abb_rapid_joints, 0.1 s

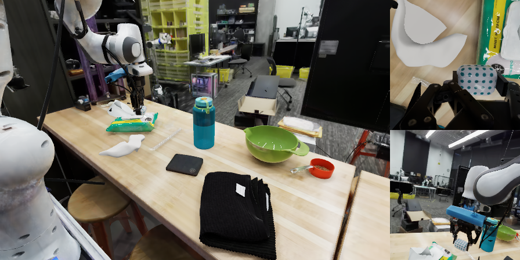R joints 15 14 10 -118 -3 133 81, 531 257 133, 0 3 -100, 81 59 2, 61. Camera -24 -457 478, 71 53 -46, 59 -81 -2
MoveAbsJ [15.5,14.1,10.4,-118.2,-2.9,133.2,80.9], vmax, fine, tool0;
g_MoveTo 61.3;

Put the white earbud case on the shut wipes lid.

MoveAbsJ [20.8,27.7,9.7,-97.1,-6.9,124.3,88.7], vmax, fine, tool0;
g_MoveTo 21.0;
